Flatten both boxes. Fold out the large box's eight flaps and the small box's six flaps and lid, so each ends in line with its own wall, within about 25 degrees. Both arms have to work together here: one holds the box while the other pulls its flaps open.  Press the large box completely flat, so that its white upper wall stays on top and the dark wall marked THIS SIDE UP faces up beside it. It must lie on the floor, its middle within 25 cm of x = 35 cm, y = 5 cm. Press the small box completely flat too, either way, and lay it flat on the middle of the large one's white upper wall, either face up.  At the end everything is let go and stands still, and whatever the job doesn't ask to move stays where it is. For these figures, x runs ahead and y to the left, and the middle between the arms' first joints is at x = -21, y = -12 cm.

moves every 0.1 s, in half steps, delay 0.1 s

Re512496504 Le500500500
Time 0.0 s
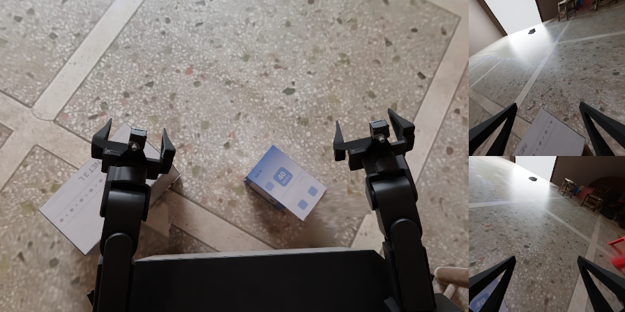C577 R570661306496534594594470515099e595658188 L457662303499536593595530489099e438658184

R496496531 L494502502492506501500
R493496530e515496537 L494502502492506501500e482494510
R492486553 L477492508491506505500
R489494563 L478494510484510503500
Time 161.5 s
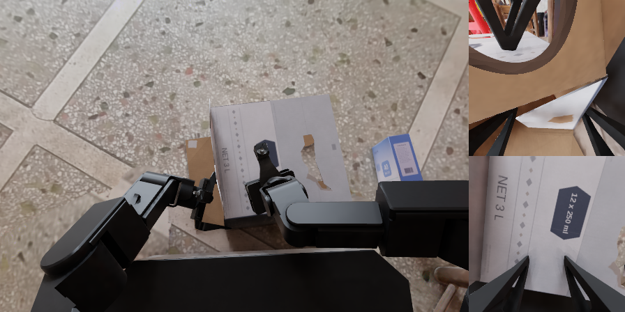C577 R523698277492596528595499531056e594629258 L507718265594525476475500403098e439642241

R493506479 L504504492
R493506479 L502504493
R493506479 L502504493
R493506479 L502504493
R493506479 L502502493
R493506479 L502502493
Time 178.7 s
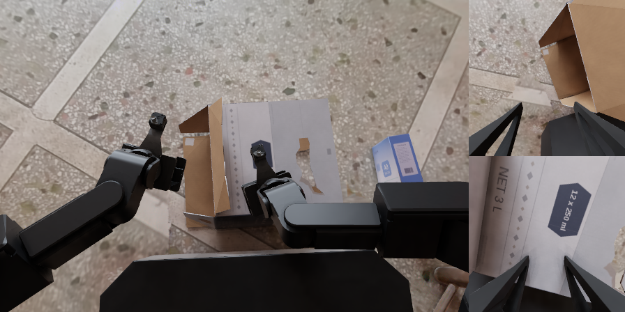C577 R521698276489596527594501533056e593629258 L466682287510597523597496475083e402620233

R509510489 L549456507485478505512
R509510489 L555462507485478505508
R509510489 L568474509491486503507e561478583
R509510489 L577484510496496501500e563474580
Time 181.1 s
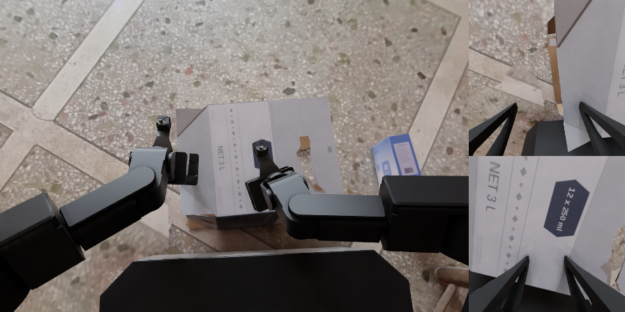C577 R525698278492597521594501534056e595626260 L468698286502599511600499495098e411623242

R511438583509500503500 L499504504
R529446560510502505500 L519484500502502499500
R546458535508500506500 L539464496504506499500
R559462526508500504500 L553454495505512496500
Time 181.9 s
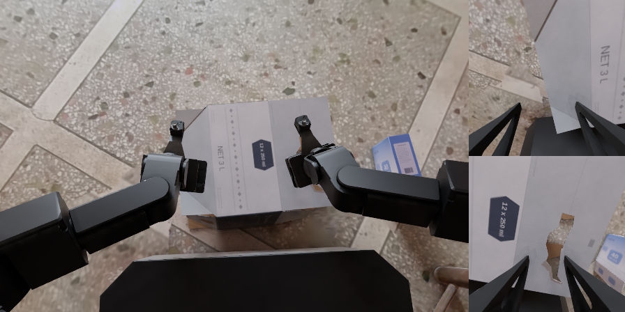C577 R549693288495598521595498532056e615614257 L478693282501599515599501483086e415623245

R553452531510498505500 L590498466506526494491
R548452530511498507500 L587498469506526494495
R547456528509498508500 L588496466504526494491
R549458528510500505500 L588496466506526494491
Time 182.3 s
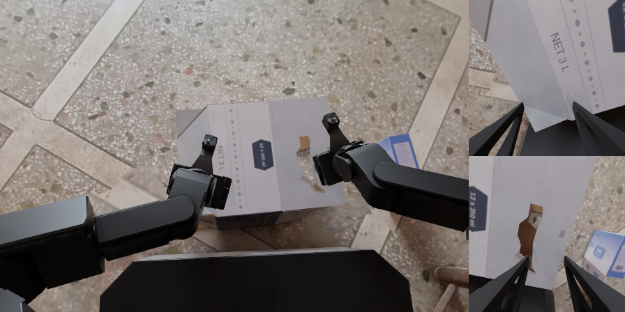C577 R562691288494598521595499532056e624609252 L489693276505598518595501470075e421625248

R549460528510500505500 L590496466506526494495
R547464522506500504505 L586494467506526494491
R552468523505504503505 L588496466507526496491
R550470523505504503500 L585494470509524495500
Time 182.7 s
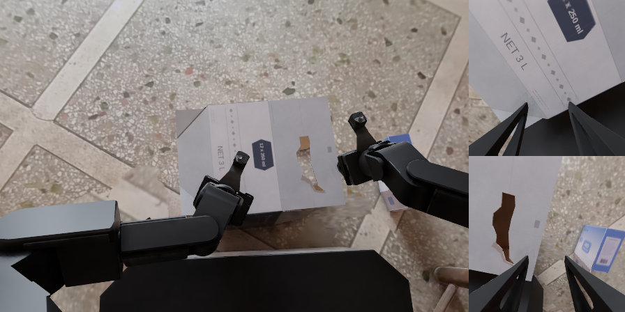C577 R574690288494598519595500532059e633603246 L503694269509597520589501455061e428629251

R554476522503506501510 L562492483504516494500
R561482520500510500510 L530492496503506495500
R557484519500510500506 L513492506
R558486516498510501510 L512494504
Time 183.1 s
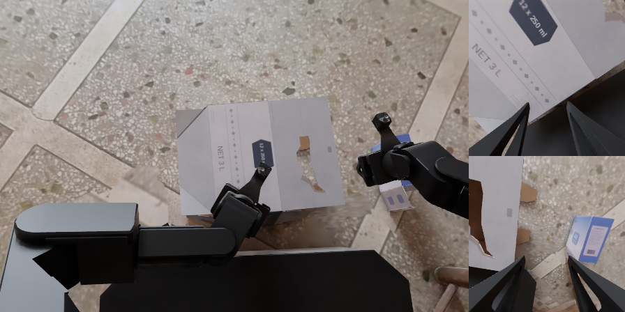C577 R589690286496599514597500526069e639599241 L511694266513597522585500448059e434630252

R557492513498510501509 L512494504
R558492514499508498505 L510494505
R559496507496508499510 L509494503
R558498508496510501509 L509496503
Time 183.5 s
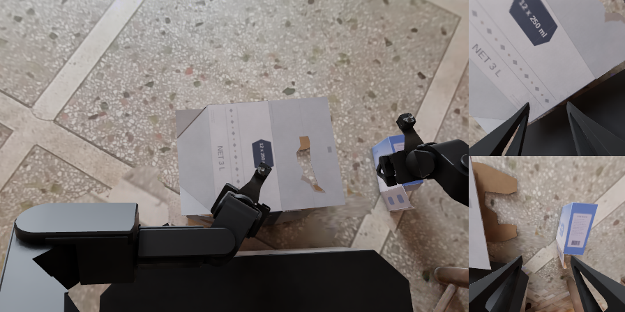C577 R602692284498600507598501520081e642595237 L511694266513597522585500448059e434630252

R556498511497510499505 L509496501
R534492514 L507498502
R520488516503504501510
R513490515501502502510
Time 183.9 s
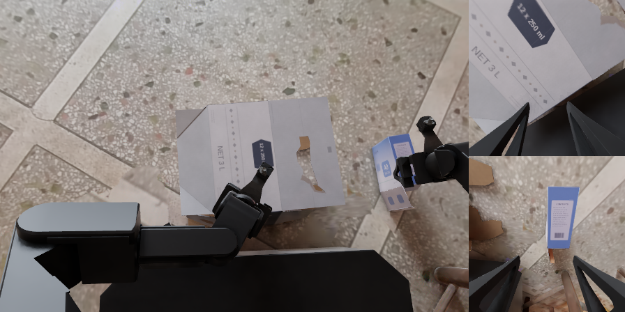C577 R612694282500600503599500515089e644594234 L512693266514597522585500447059e435630253

R520492515503504501506
R518490515
R511490515503502501500
R504488520
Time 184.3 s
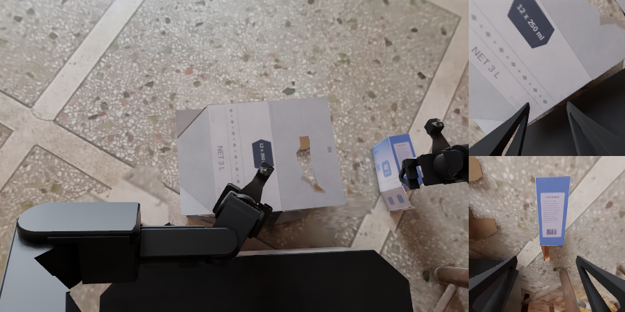C577 R618696281501600500599499512094e645593233 L512693266514597522585500447059e435630253

R499486522
R501486521505500503500
R504488518
R502488518504502501500
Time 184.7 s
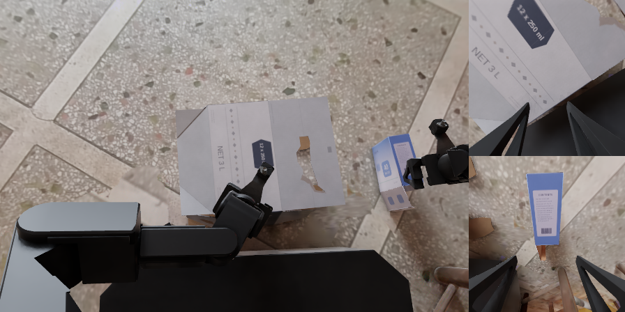C577 R620696281501600499599499512094e645593233 L512693266514597522585500447059e435630253

R496486518
R487486519505498503500
R485486520506498504500
R486486522506498504500
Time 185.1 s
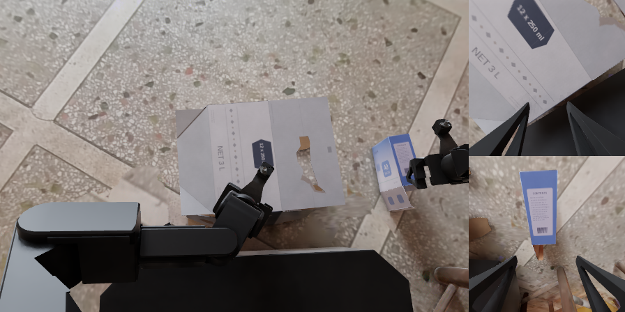C577 R621696281501600498599499511094e645593233 L512693266514597522585500447059e435630253

R488486521505498503500
R486486522507498502500
R485486520505498503500
R488490515
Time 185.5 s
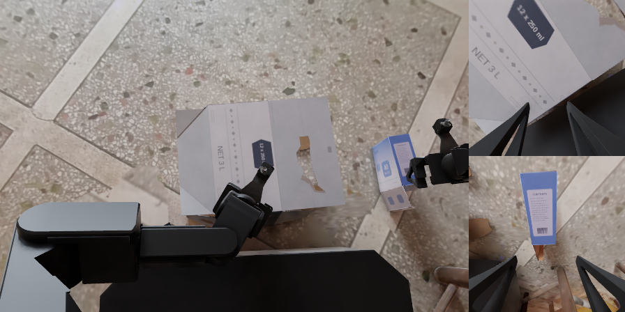C577 R621696281501600498599499510094e645593233 L512693266514597522585500447059e435630253

R492492513
R493494511
R496496508
R497498503
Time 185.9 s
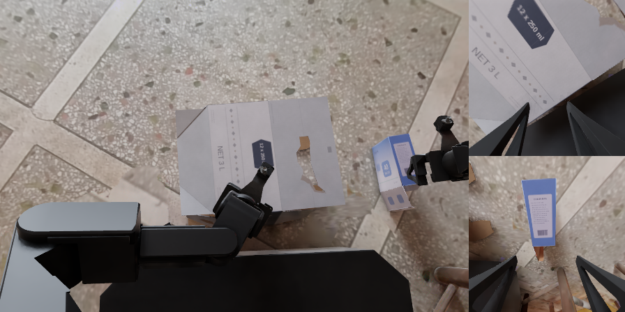C577 R621695283501600500599499510094e645593233 L512693266514597522585500447059e435630253

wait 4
L503512501
L508526504
L509538503
L505546496495496504500
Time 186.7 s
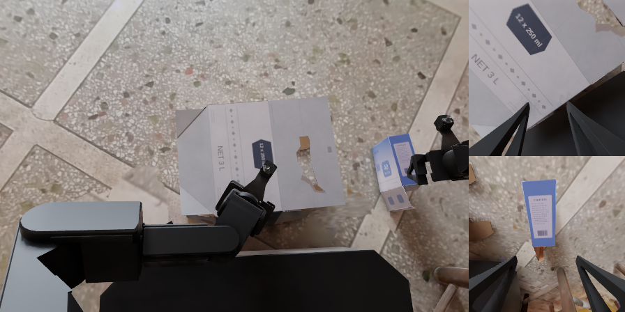C577 R621695283501600500599499510095e645592233 L514695268516596524584500446059e436631253

L497542522495496504500
L492534553
L484526547499496504500
L482532546499494504500
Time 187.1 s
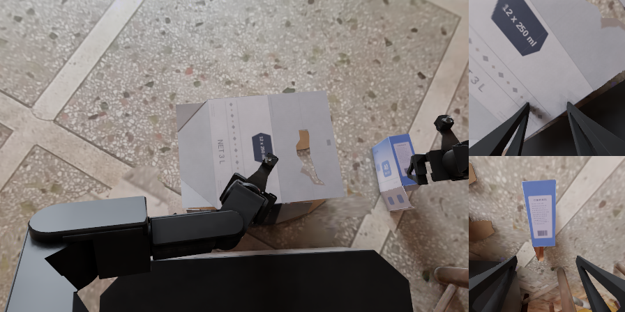C577 R621695283501600500599499510095e645592233 L515700274516596522584499446059e438632253

L487540551
L486538539497496505500
L485544537497496505500
L487552544
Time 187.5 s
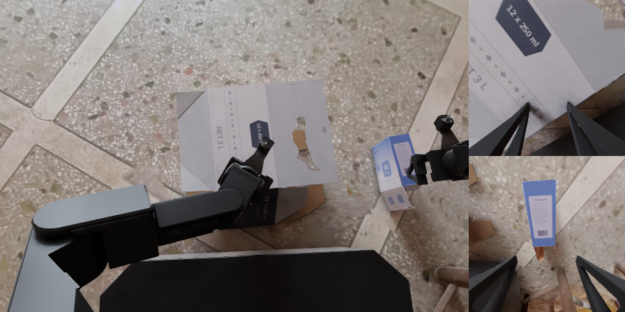C577 R621695283501600500599499510095e645592233 L515705283516596523585499447059e440631254

L482544534497496505500
L481548532498496507500
L485560537
L485550530497496505500
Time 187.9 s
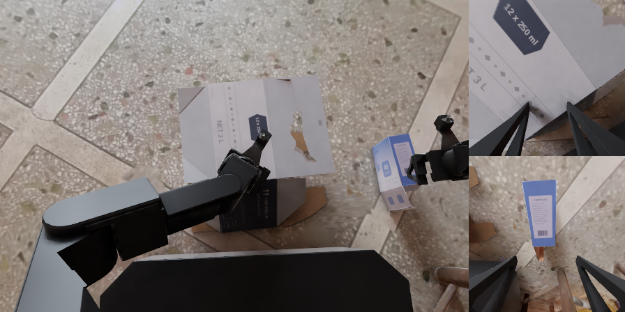C577 R621695283501600500599499510095e645592233 L515713290516596523584499446059e444632255

L483552525497494505500
L483560525
L485552518497496505500
L483548506497496503500
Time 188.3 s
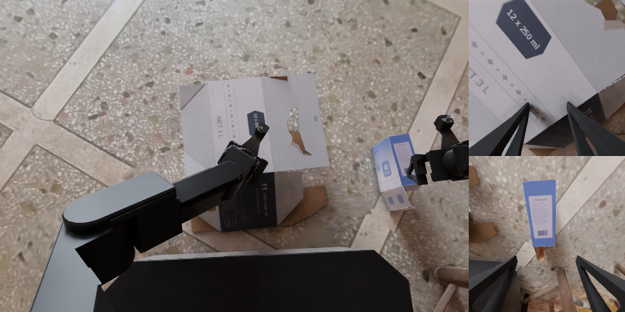C577 R621695283501600500599499510095e645592233 L515722297515596523584500446059e451633256

L484548501
L483548499495496504500
L486542496495496504500
L487536494
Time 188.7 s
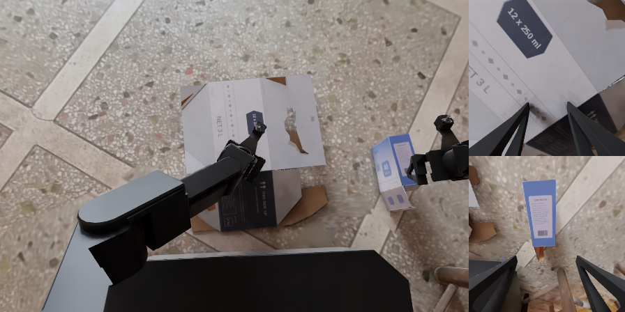C577 R621695283501600500599499510095e645592233 L514728299515596523584500446059e455634256

L487532492
L488526489
L488524489
L492524490
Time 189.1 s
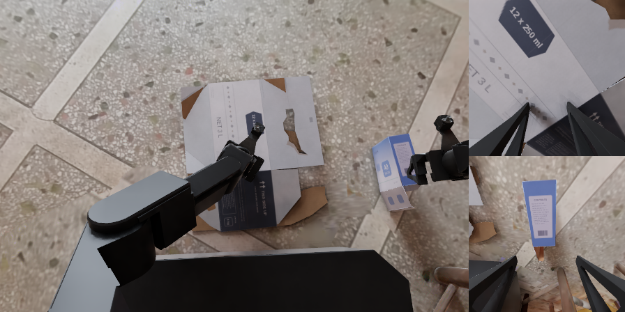C577 R621695283501600500599499510095e645592233 L513731300515596523585500447059e458635255

L492528490
L492526490
L492520488
L492514488
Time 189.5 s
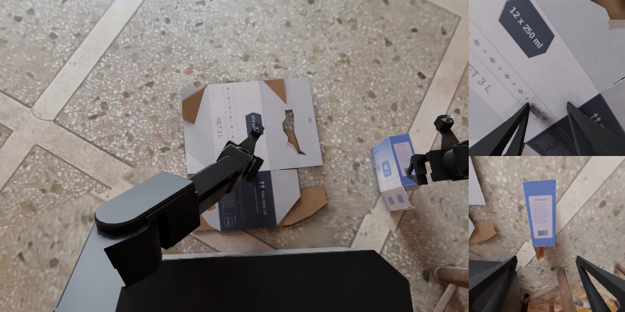C577 R621695283501600500599499510095e645592233 L513734300514596523585500447059e460636255

L492512488
L492512488
L494510489
L496506493
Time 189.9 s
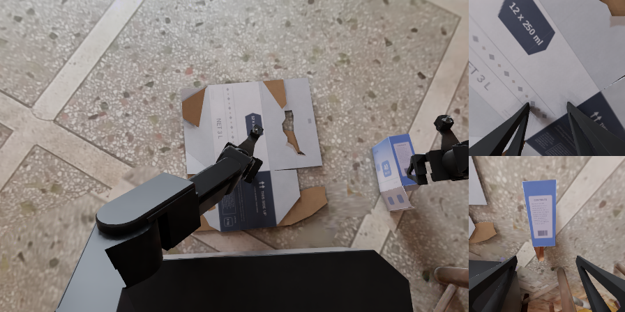C577 R621695283501600500599499510095e645593233 L513735299514596522585500447059e461636255

L497502497
L497502497
L497502499
L497502497
L497502497
L497502497
hold
R492526513500496500500 L499504498
R486550528500492500500 L499508498
R488558527 L499508498
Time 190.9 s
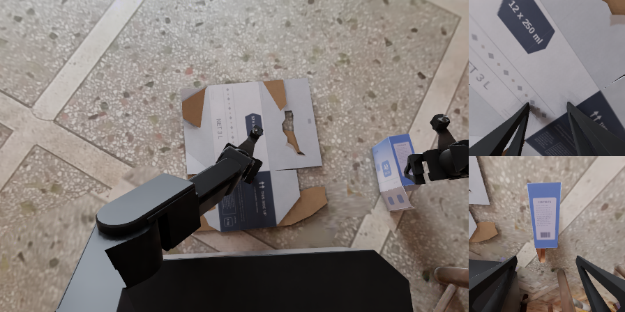C577 R618696285499600501599501514095e644594235 L513735299514597522585500447059e461636255

R505564515499500496500 L497508497
R519576500 L497508497
R527562485494504494500 L497508497
R517558482494502496493 L497478497
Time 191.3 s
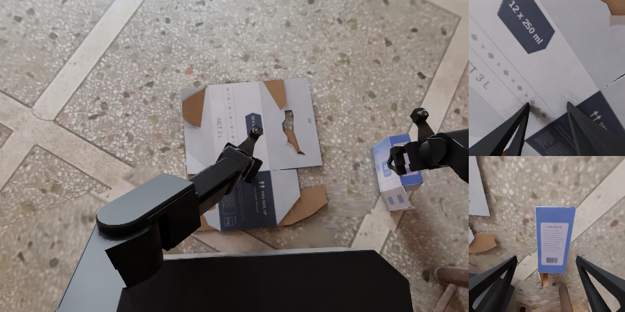C577 R615708291499600502599501516095e637602242 L513735299515596522585499447059e459636254

R519558487497502497493 L495448497
R520562483496504495500 L501434504
R518560479494504496500 L494422515508504497500
R519554481 L488412521509504497500
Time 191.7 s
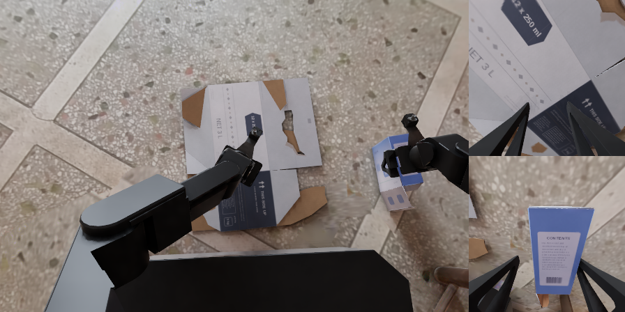C577 R614716291498600502599501517088e632608244 L511727296512597520586500450059e452635255

R520546485 L489420518509506495500
R519540481497502497493 L478424516509504497489
R516538480497502497493 L475420513509504497490
R519534481 L477424514511504494495
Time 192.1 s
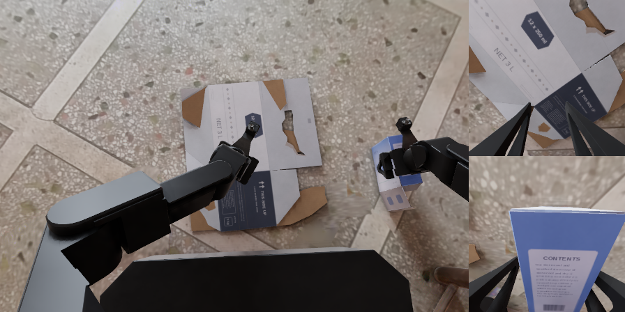C577 R615722292498600502599501516083e629612245 L508717295514597521585499448051e443631255

R515526480497502497470 L475422519511504496494
R515516482497502497470 L473418513509504497494
R515512480497502497483 L475420515511504496500
R515512480497502497486 L472420516511502496493
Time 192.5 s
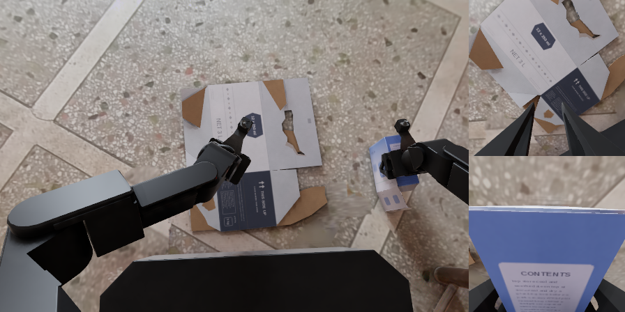C577 R615724292499600502599501516064e628613246 L503703295517595525584499446043e432626255

R513512481496500499487 L472422511509504497493
R513512481496500499487 L475424515511504496500
R515512482 L481446519509502497500
R513512481 L486456515508502497494
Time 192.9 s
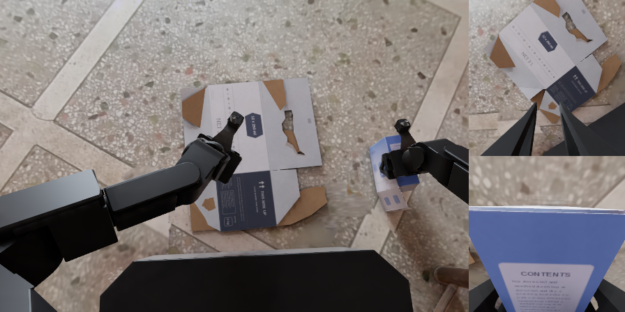C577 R615724292498600502599501516064e628613246 L498693294519594527584499445035e424621254

R513512481 L485456513506500500494
R513512481 L482454516508500499500
R513512481 L484458520508500499500
R513512481 L484464516506500500500
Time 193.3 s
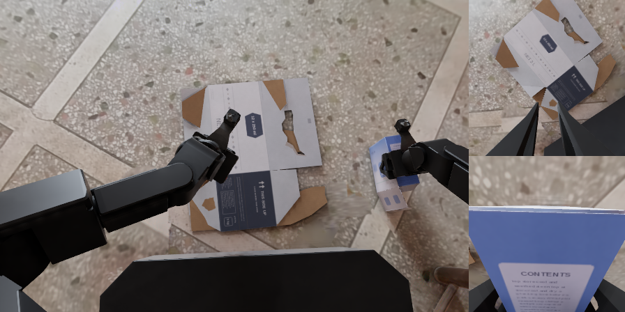C577 R615724292498600502599501516064e628613246 L497689294520594528583498445030e421619254

R513512481 L487466517508500499500
R513512481 L487468517508500499500
R513512481 L487468517506500500500
R513512481 L485468518506500500500
